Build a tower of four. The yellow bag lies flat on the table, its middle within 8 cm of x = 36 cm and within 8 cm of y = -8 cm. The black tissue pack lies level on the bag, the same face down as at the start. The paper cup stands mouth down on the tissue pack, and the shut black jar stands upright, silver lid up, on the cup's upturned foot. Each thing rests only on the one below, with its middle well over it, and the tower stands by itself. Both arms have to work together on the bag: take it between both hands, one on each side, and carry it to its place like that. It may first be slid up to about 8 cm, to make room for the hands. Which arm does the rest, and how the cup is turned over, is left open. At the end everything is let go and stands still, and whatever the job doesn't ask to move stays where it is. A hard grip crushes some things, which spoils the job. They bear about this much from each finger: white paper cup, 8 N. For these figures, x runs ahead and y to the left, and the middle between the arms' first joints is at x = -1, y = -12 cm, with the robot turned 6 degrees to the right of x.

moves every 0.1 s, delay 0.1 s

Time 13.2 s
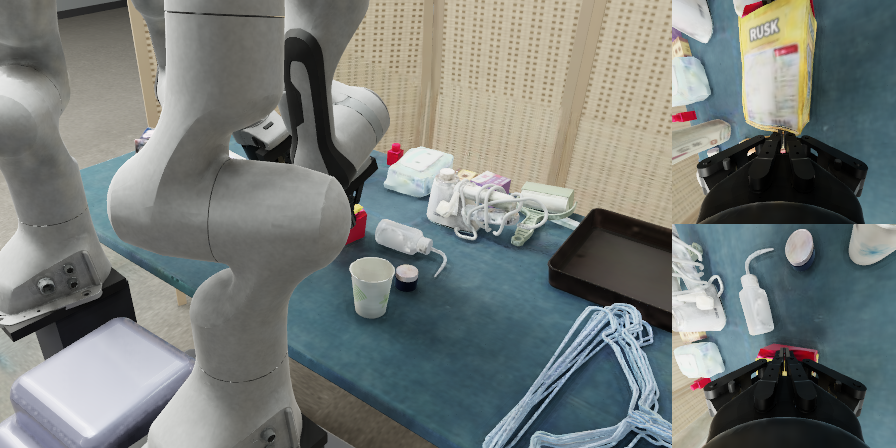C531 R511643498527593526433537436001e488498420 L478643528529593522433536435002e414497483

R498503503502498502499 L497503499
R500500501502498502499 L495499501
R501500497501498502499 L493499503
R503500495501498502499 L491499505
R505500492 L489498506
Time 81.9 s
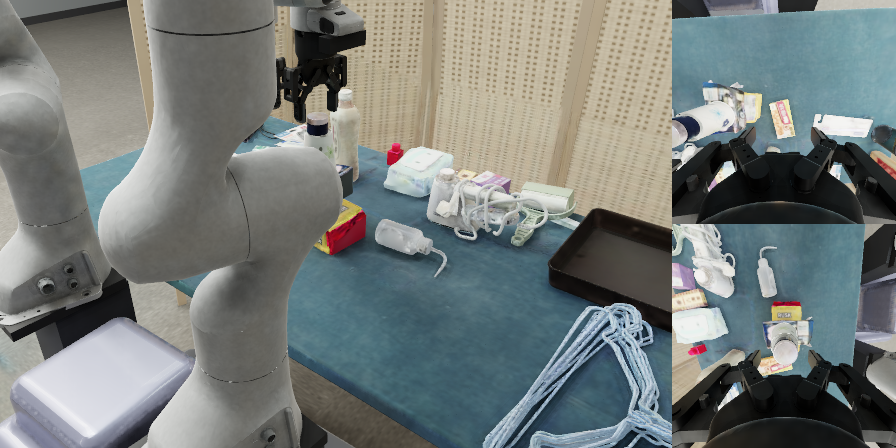C531 R495596517500600500431500428076e480492405 L465600544500600500425500566085e379490475

hold
hold
hold
hold
hold
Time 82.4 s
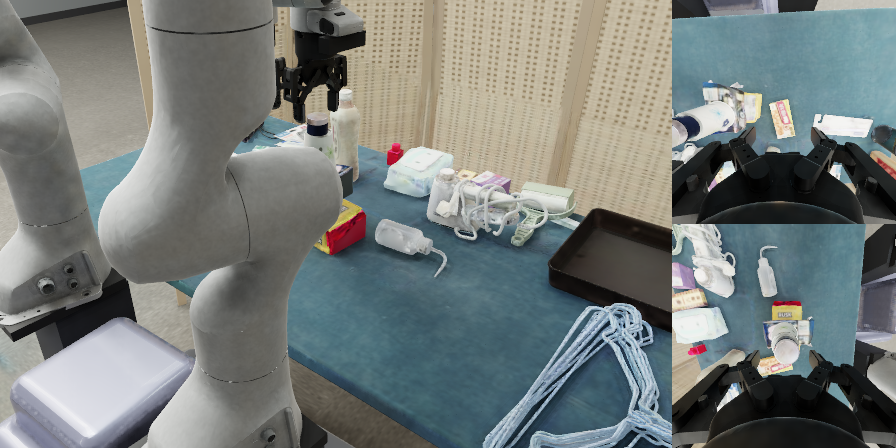C531 R495596518500600500431500428078e480492406 L465600544500600500425500566085e379490475

R500499498
R499499498
R499491498
R499484498
R501471497
R503461495
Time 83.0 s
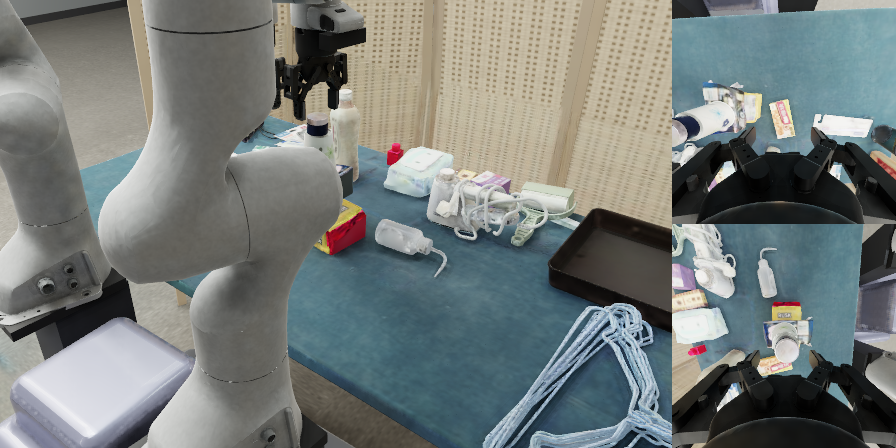C531 R495594518500600499431499428078e480492406 L465600544500600500425500566085e379490475

R511449486
R519441476
R525442471
R526447468
R518464475
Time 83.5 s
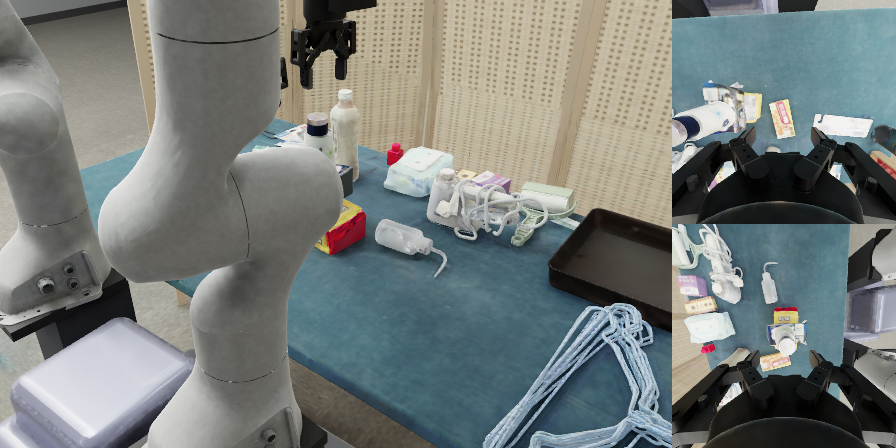C531 R500578515499600498431498428078e483491400 L465600544500600500425500566085e379490475

R510481482
R505493489501499497500
R503500492501499496500
R503502493500499496500
R503502493500499496500
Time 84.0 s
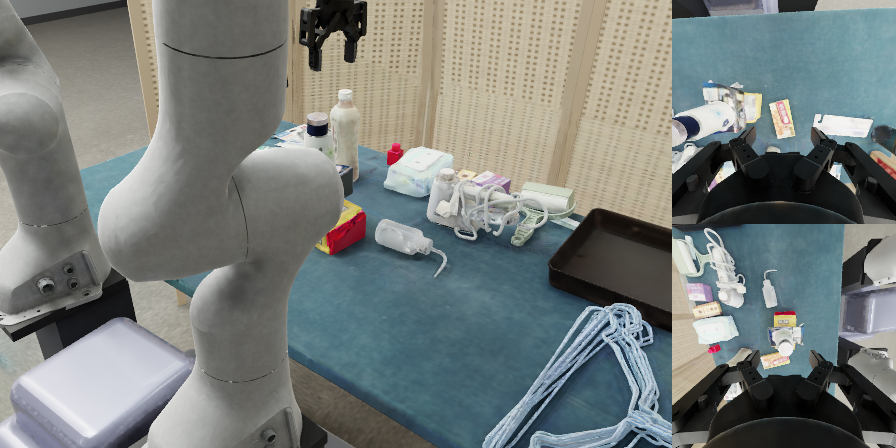C531 R503570512497600499431498428078e487491394 L465600544500600500425500566085e379490475

R500502493
R498500494
R497499496
R497498497
R498498499
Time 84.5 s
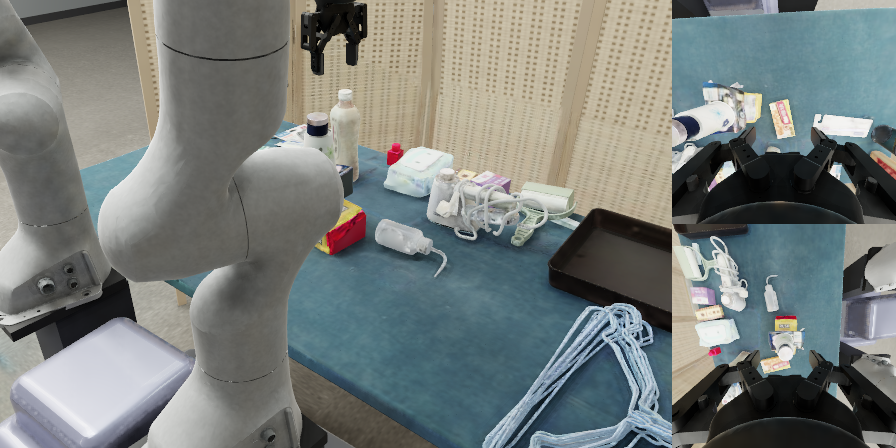C531 R504571510501600498432499427078e487491393 L465600544500600500425500566085e379490475

hold
hold
R501501502
R501501502
R501501502
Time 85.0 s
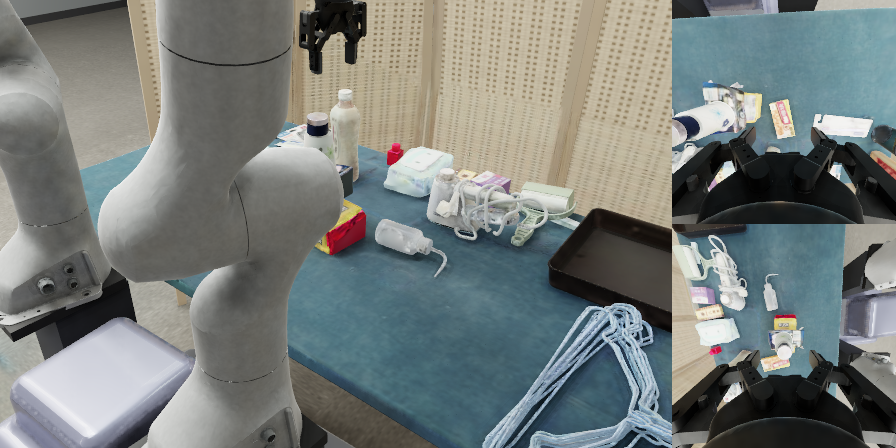C531 R503571509500600500431500427078e488491391 L465600544500600500425500566085e379490475

R501501502
hold
hold
hold
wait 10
R501498501
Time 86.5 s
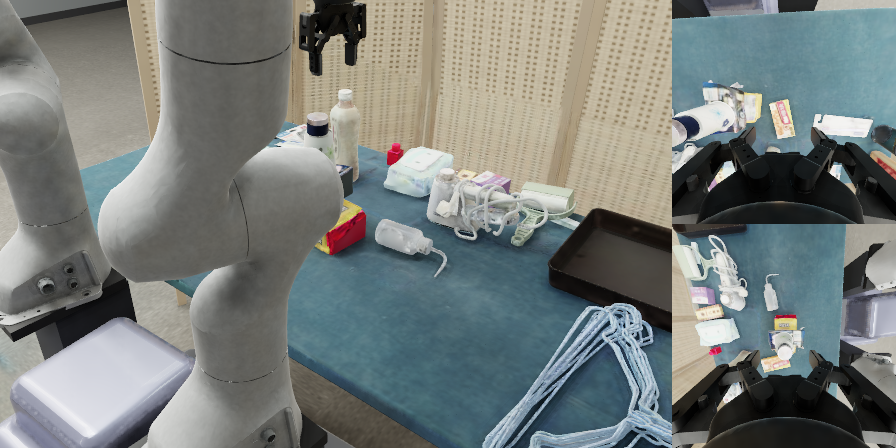C531 R503571510500600499431500427078e488491392 L465600544500600500425500566085e379490475

done
